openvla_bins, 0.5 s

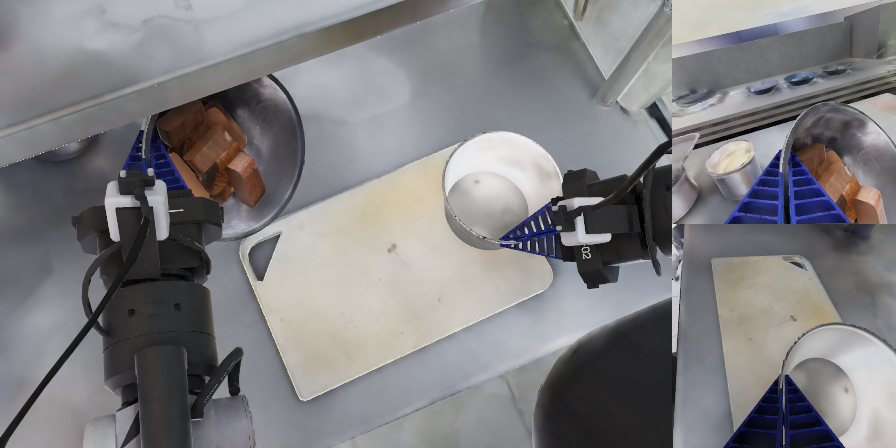R 196 20 725, -77 20 60, -14 -98 16, 4. L -176 -79 594, -17 -91 37, 97 -9 22, 7. Camera 777, 0 -34 -94

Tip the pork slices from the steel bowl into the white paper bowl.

91 143 110 127 117 100 4 131 127 128 128 128 133 0
